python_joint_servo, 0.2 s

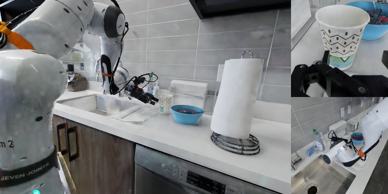R joints 24 39 18 -99 -80 93 -42, 628 195 238, 51 -79 -34, -84 -54 1, 88. Camera 19 -429 460, 62 75 -21, 78 -63 3
arm.servo_j([0.418, 0.685, 0.306, -1.732, -1.401, 1.627, -0.737])
arm.gripper.move(0.088)

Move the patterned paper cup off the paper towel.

arm.servo_j([0.412, 0.730, 0.286, -1.675, -1.421, 1.648, -0.754])
